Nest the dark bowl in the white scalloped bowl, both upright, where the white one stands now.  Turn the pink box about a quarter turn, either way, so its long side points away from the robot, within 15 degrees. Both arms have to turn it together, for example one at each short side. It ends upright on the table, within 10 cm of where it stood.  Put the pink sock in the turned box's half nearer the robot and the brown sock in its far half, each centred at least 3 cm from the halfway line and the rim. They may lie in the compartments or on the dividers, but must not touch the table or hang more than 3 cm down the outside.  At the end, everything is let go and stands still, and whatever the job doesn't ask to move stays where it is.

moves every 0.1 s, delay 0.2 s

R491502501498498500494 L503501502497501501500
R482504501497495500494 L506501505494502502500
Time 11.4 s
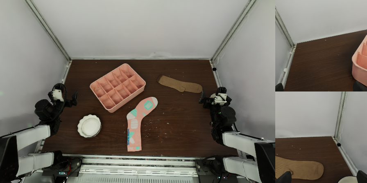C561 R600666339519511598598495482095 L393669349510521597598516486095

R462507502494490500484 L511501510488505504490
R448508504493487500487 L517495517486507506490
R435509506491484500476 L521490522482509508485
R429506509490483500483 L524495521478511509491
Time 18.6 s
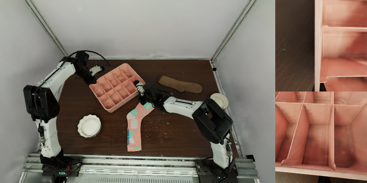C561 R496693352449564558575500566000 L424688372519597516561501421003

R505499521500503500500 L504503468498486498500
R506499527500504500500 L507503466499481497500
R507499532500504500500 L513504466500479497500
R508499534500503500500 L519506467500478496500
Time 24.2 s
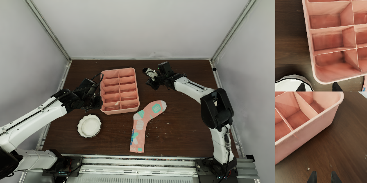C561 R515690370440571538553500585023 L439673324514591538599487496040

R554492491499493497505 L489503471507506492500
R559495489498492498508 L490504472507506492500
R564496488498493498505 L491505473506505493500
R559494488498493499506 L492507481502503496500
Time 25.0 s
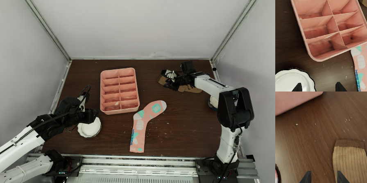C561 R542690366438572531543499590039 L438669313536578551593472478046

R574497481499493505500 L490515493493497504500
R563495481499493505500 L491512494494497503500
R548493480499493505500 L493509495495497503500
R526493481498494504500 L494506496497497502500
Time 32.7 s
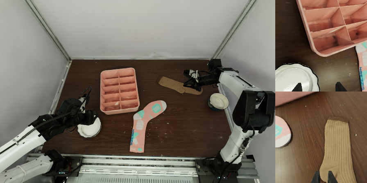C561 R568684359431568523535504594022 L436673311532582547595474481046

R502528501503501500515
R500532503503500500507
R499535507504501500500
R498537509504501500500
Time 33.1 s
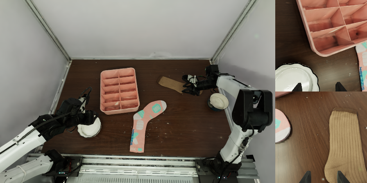C561 R568694356431568522535505594042 L436673311532582547595474481046

R499532508504501500500
R499525509504501500500
R500515507503501499460
R500515502499501499460
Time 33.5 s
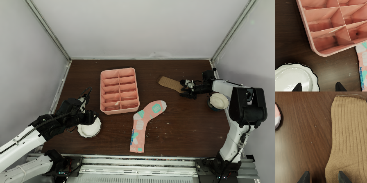C561 R567703358430567525534501594042 L436673311532582547595474481046

R501514497496501499475
R502515494494502498491
R502514493494502498491
R502514494494502498491
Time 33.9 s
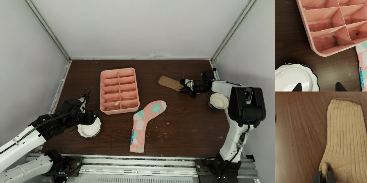C561 R567703360429565527534497594009 L436673311532582547595474481046

R502505494494502498491
R502497493494502498491
R502479493495502498491
R502461494495502498491
R502444494495502498491
R502428500
R500424505503501499491
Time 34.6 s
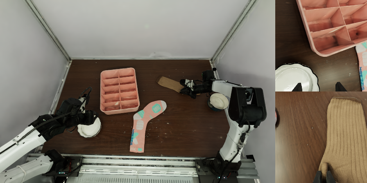C561 R567702357430568522535505594009 L436673311532582547595474481046

R499428505505501500491
R499448502504501501491
R499464500
R499471502
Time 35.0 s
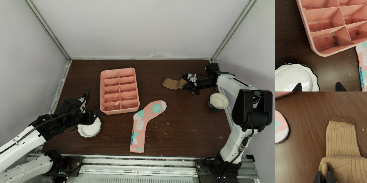C561 R568688358431569523535504594009 L436673311532582547595474481046

R499472504504500501491
R499471505505500501491
R499471507505500501491
R499473507506500501491
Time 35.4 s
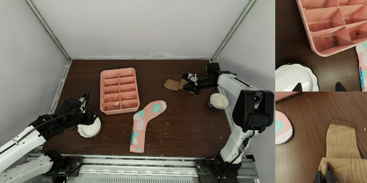C561 R568687357431569521535507593009 L436673311532582547595474481046

R499478505505500501491
R499487502
R499496500
R499502500
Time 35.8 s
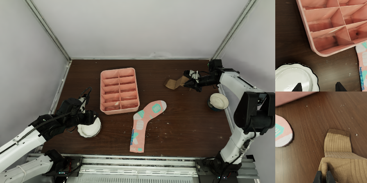C561 R568680359431568525535501594009 L436673311532582547595474481046

R499503499
R499503500
R499503500
R499503499
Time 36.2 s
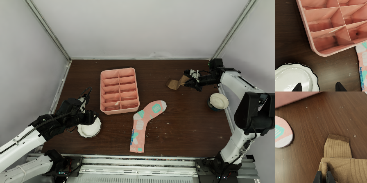C561 R568680359431568525535501594009 L436673311532582547595474481046

R499503500
R499503500
R499503500
R499504500
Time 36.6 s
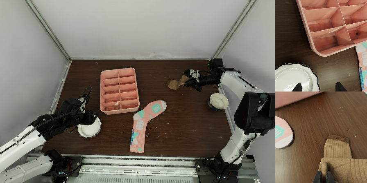C561 R568679359431568525535501594009 L436673311532582547595474481046

R500504500
R500504500
R500504500
R500504500
R500504500
R500504500
R500503500
R500502500
hold
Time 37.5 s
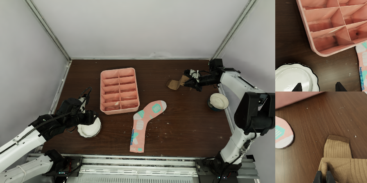C561 R568680358431568525535502594009 L436673311532582547595474481046

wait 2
R500491499
R500481499
R497467499500501499491
R495455500
R477450500
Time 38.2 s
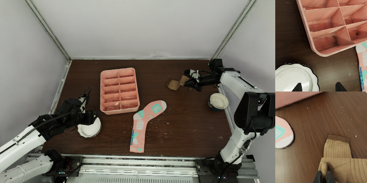C561 R567679359431568524535502594009 L436673311532582547595474481046

R461450499501502500491
R442455498501503500491
R433459500502505500491
R431462507504507500491
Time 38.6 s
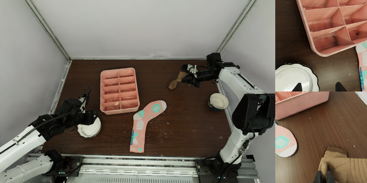C561 R556670359429567522533505594009 L436673311532582547595474481046

R432464514506509501491
R433465519507511502491
R432469521507511502491
R432477523506511503491
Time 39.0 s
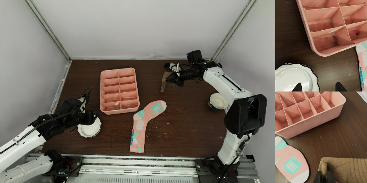C561 R531663358428566521533506594009 L436673311532582547595474481046

R432486523505511503491
R435492523505511505491
R436491523506510507491
R438490524508509510491
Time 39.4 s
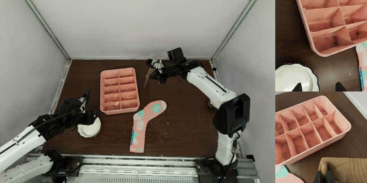C561 R507661361427563525536505593009 L436673311532582547595474481046

R438488526510509513491
R440491526511508515491
R440493526512508516491
R441496525513507517491
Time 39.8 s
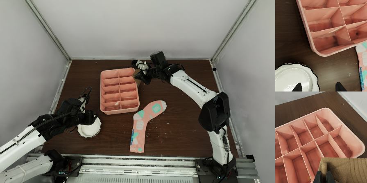C561 R487665364423557528538506592009 L436673311532582547595474481046

R442497525513507518491
R446499524513507519491
R448500523513507519491
R458496522513507518491
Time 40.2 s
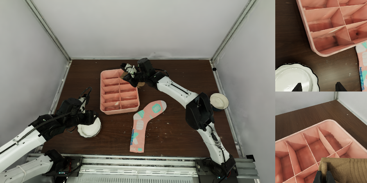C561 R469673367417546531538506592009 L436673311532582547595474481046

R466490520512507516491
R480480518510507512491
R492477516508507509491
R498478514506507506491
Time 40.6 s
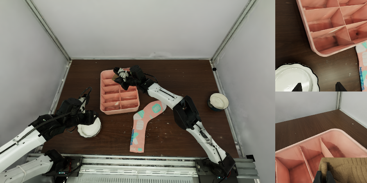C561 R457679370412533534538505592009 L436673311532582547595474481046

R500478513506506505491
R501480512506506504491
R501481512506506504491
R501482511505505503491
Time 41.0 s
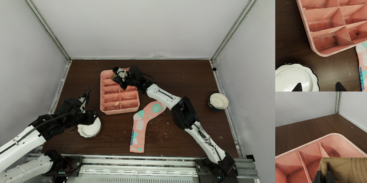C561 R456678371412531536539505592009 L436673311532582547595474481046

R500485508504503503491
R500488505503502502491
R500495502
hold
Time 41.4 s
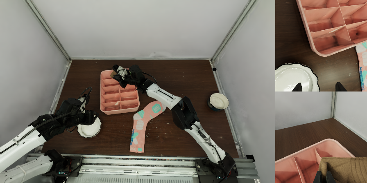C561 R456674374413526541543501590009 L436673311532582547595474481046

R501503499
R501503499
R501503499
R501503499
R501503499
R501503499
R501503499
R501503499
R501503499
R501502499
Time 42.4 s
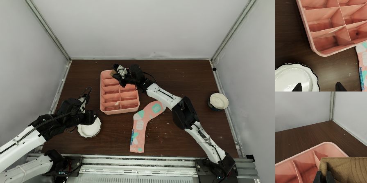C561 R456673374413526542543501590009 L436673311532582547595474481046

hold
R500498500
R500496500
R500496500
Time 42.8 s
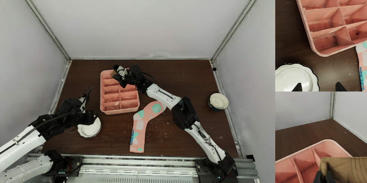C561 R456675374413527541543502590009 L436673311532582547595474481046

R500496500
R500496500500500500515 L510500500501501501500
R500496500500500500515 L520501501502502502500
R508491497500500500515 L540501502504504504500
R516485494 L557500504507506505500
R532478488500501499500 L566496508510505505500
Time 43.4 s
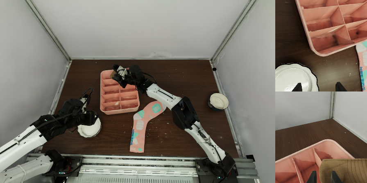C561 R457676373413528541543502590023 L440675310531583546595477478046

R541459485504501500500 L568491513513504503500
R557453486507505498500 L556491515513501501500
R568456489509508494500 L545491514511500499500
R578472489509510489505 L544494512511500499500
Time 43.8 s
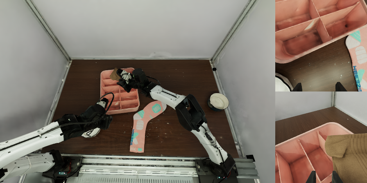C561 R468677365416537540545505589024 L459678308530583547593486467046

R582487488507511485505 L551496510511502500500
R585499487505512482505 L558499509511503500500
R587505486503512480500 L559501508511504500500
R580507487501510481500 L551499508511503499500
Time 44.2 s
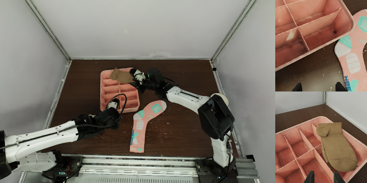C561 R492670359425545549553496585030 L472680309529580552592491462046

R572508487499509482500 L545498507510502499500
R557509489498506485500 L551501507511503499500
R546513489497505487500 L561506507512505499500
R548514487496504487500 L569513506513506499496
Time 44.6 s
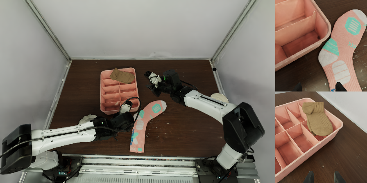C561 R514669354438555556560487579031 L485683310530577556591495458046

R555515485495505487500 L571516504514507500500
R571514481493506485500 L560511504513506499500
R581512479492506484500 L549504505511505499500
R579513478491505484505 L530495505509503498500
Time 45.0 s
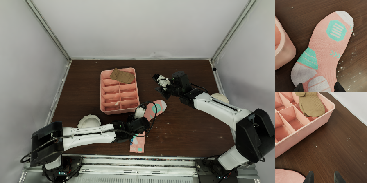C561 R529671349446563557562484577031 L505692310533573560587500451043

R572516476490503485505 L519491504507501498500
R555519477489501488500 L512491502505501499500
R543521478489499490500 L510492500504501499500
R544519477489499491500 L510493500504501499500
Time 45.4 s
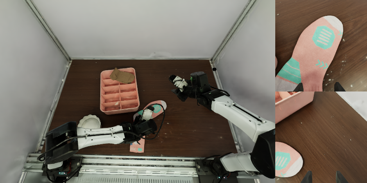C561 R552671345459571558566480572035 L510693311535570563587501450043

R549518474488499492500 L509494499503501499500
R565517470486500491500 L508495499503501499500
R574516467485500492500 L505498499
R580518463482498493500
